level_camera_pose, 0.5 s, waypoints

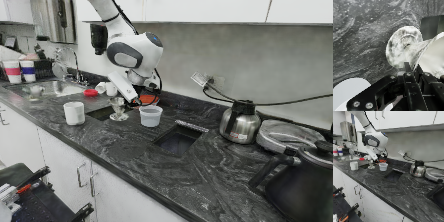R -165 269 723, -38 84 39, -71 -53 47, 8. Camera 369, 3 36 93, 100 -8 0
R459567431462584539429447547008

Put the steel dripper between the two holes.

R461573431463584540428447545000
